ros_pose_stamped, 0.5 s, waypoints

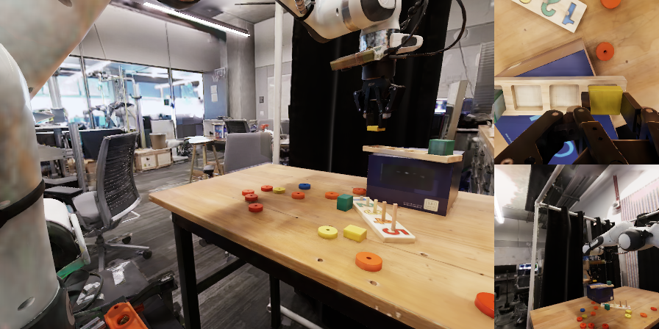R 744 -26 198, 4 -1 -100, 32 95 0, 32. Camera 65 -305 231, 63 75 -20, 76 -65 -3
pose: {position: {x: 0.7436, y: -0.0256, z: 0.1983}, orientation: {x: 0.163, y: 0.986, z: -0.004, w: 0.019}}
gripper: {position: 0.0318}

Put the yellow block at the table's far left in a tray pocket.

pose: {position: {x: 0.7644, y: -0.0264, z: 0.1747}, orientation: {x: 0.155, y: 0.988, z: -0.008, w: 0.014}}
gripper: {position: 0.0002}
